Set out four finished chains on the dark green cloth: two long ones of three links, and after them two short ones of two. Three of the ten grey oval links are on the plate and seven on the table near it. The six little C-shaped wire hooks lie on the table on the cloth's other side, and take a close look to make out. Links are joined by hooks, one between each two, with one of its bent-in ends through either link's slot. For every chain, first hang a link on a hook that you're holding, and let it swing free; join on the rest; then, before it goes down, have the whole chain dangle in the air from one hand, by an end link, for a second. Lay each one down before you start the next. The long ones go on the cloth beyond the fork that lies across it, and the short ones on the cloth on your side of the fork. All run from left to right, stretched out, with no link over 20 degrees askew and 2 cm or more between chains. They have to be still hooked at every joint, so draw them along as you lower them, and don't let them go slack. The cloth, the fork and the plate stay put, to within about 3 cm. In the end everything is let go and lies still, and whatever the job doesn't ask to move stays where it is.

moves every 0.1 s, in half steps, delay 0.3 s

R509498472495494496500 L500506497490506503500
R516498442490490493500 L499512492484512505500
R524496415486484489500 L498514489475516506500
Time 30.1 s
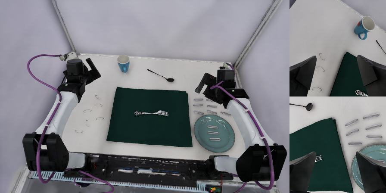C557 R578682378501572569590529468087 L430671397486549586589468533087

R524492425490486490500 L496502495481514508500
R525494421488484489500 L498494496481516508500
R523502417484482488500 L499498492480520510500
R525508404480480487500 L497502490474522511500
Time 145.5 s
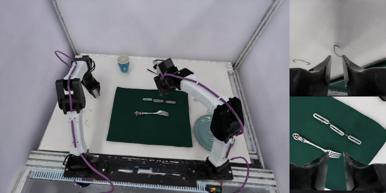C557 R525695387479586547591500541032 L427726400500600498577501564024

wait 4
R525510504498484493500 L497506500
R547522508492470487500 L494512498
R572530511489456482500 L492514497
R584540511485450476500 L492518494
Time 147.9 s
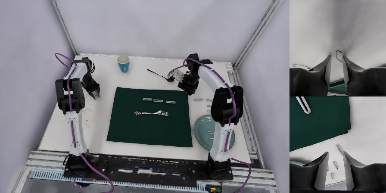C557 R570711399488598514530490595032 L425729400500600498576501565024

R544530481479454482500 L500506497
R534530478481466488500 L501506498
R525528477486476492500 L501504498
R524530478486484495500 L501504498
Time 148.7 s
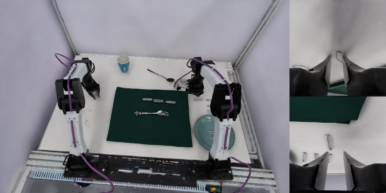C557 R581718401498600505497495600032 L425729400500600498577501564024

R516538472487492498500 L501504498
R516534472487494498500
R512530471486494499500
R509524472487496500500
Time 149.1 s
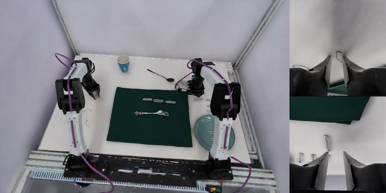C557 R582721401500600504494496600032 L425729400500600498577501564024

R507520470487496500500
R506518472487498500500
R507518470487498500500
R506518469487498500500
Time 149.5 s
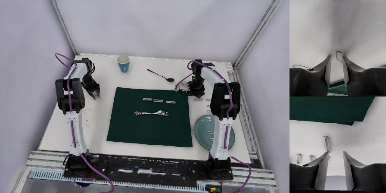C557 R583723402500600503492497600032 L425729400500600498577501564024

R505516471487498500500
R502512477490498500500
R501504486493500500500
R501502488
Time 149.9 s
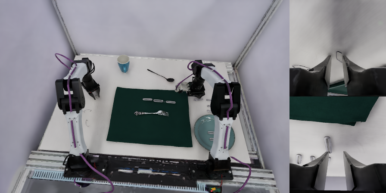C557 R584725400501600501491499600032 L425729400500600498577501564024

R500502493
R501500496
hold
hold
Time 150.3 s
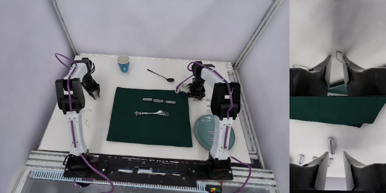C557 R584725399501600499491501600032 L425729400500600498577501564024

hold
hold
R498502499
R498506496
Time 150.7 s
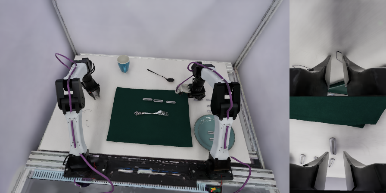C557 R584725398501600498491502600032 L425729400500600498577501564024

R497510490
R497512488
R495504496
R494494508509498502500
R495494514512500501500
R495500514512500501500
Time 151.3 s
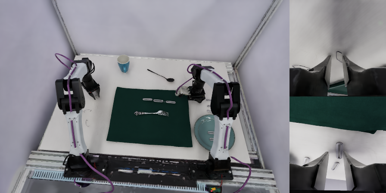C557 R584728394501600494491507599032 L425729400500600498577501564024

R495502514510500500500
R495506514509500502500
R495506514509500502500
R495504514509500502500
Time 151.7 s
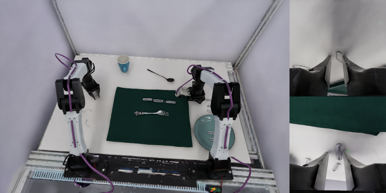C557 R584729394501600494491506599032 L425729400500600498577501564024

R495504514509500502494 L500502500499500502494
R495504514509500502494 L500502500499500502494
R495504514507500500488 L498502499500500500488
R496504509506500502488 L496502499499500502489
R495504506504500501488 L496502499499500502491
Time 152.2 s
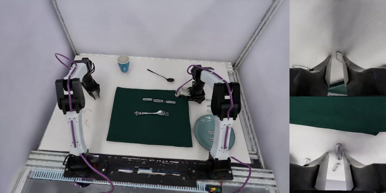C557 R584729395501600495491505599027 L426729400501600498577500564020

R496504502503500500490 L497502498498500503494
R496504499502498501492 L494502498499500504495
R495504496500498500493 L494502498499500504495
R496504495500500500495 L492502497
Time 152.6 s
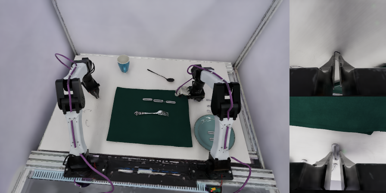C557 R584729396501600498491502600014 L426729400502600499577499564007

R496502495500500500495 L492502497
R496504495500500500504 L492502497
R496504495 L492502497496500505504
R496504495 L492502497
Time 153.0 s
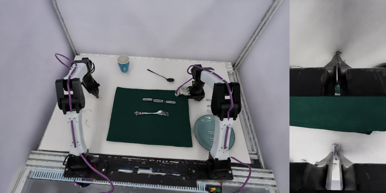C557 R584729396501600499491501600012 L427729400503600499577498564001

R496504495 L492502497
R496504495 L494502498
R496504495 L494502498
R496504495 L492502497
R496504495 L491502498
R495502496 L492502497
R496490495 L492488497
R498474496 L492474497
R492456494502504514500 L495460496512508504500
R486438495508510529500 L503446502529518502500
R473422489515516544500 L512432501544526498500
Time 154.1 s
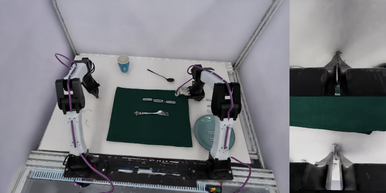C557 R584729396501600499491501600012 L426729400502600498577500564001

R463406489521520551500 L516416509556530499500
R444402481523522555500 L525400527568532496500
R428404479524522558500 L536390535574534496500
R415414476524522558500 L549390532575536494500
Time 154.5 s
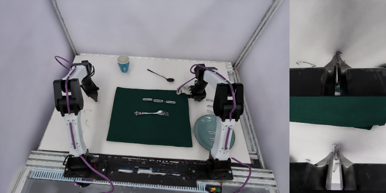C557 R584725393488599500497499600012 L426729392500600500582500558001

R410416477525522559500 L558392526574538491500
R407418480527522558500 L564398521571538489500
R402418484528522556500 L567398521568536489500
R417428497525518547500 L559408527561530489500
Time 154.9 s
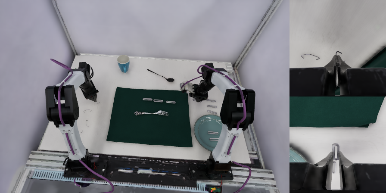C557 R575715386466594509509494599012 L428720388499597524589490545001

R414430498525516547500 L562408524558530489500
R406432494525514547500 L565410517558530489500
R412438491523512542500 L562414511553528490500
R407428490525512544500 L567406508556530489500
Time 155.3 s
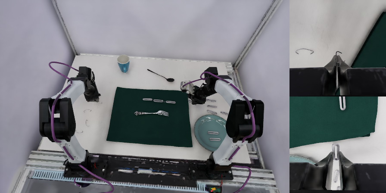C557 R566708380451585520522490597012 L434713386504591542593481530001

R405422496528514546500 L570402510557532488500
R411430495525514544500 L566410505554530488500
R406428492526514545500 L572408501555532487500
R404424495527514548500 L574406501557532488500
